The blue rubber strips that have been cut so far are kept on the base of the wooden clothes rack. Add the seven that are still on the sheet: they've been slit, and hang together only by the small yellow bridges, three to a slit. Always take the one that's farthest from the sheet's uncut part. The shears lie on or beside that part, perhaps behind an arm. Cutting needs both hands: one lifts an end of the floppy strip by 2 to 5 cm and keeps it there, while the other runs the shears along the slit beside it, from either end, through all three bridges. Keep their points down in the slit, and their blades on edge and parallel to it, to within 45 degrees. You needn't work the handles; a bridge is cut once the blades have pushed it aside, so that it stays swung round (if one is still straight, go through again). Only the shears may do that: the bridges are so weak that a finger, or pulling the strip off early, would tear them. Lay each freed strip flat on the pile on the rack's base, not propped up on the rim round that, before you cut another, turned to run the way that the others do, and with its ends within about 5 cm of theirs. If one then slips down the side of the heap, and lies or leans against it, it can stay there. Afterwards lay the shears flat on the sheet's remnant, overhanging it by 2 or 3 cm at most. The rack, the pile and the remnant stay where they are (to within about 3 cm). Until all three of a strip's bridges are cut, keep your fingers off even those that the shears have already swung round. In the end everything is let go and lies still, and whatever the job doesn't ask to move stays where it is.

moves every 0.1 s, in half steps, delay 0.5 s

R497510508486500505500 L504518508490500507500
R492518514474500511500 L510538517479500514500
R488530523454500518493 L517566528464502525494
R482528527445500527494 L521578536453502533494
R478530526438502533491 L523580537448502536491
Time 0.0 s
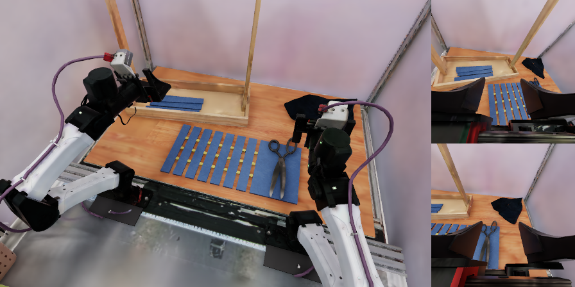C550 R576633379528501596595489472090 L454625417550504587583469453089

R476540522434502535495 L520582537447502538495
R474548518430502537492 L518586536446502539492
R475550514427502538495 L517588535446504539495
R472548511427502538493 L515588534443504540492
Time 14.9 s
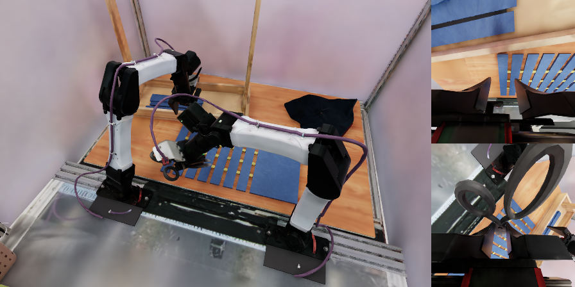C550 R470667364434575500456461581026 L467682440505598516596500471060

R435412514524486545490
R438416513522488544490
R444418515522492541490
R450424517520496537490
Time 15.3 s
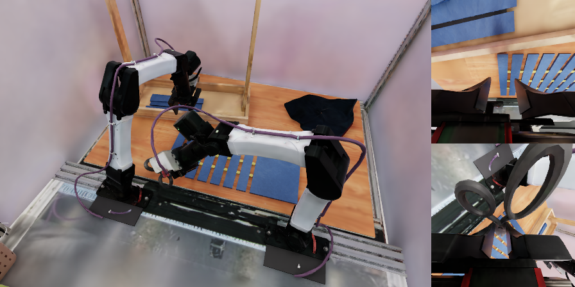C550 R464667362428569498451451572026 L467682440505598516596500471060

R456430519518498533490
R461440519516500529490
R467452521514502525490
R473462520511502518490
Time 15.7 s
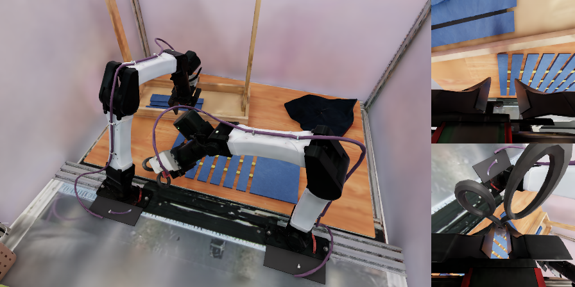C550 R461665361424565495450447568026 L467682440505598516596500471060

R478472516509502514490
R483478512507502510490
R487484510504502508490
R492490507504502505490
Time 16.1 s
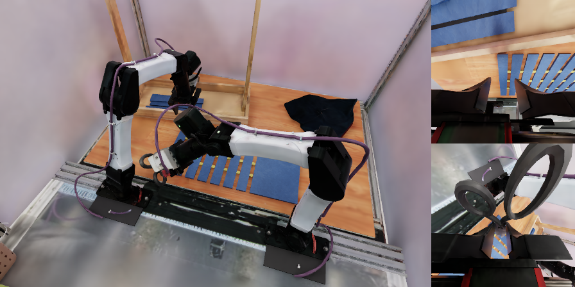C550 R458661362419559496453440565026 L467682440505598516596500471060

R496496505
hold
R500502503
R502504501
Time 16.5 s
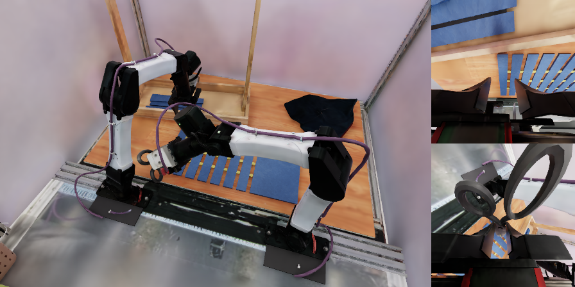C550 R456657363416554498457435563026 L467682440505598516596500471060

R502522501 L500518500
R503538502 L497534500
R503556502 L498550499
R503566502 L497560498
